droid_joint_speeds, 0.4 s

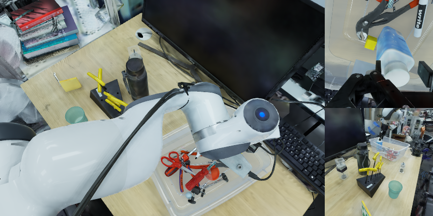R joints -15 42 0 -81 10 135 -33, 759 -189 150, 22 5 -97, -17 98 1, 60. Camera 424 -219 854, 28 35 -89, 78 -62 0

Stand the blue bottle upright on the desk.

[0.00, 0.00, 0.00, -0.01, 0.00, 0.01, -0.01, 0.32]
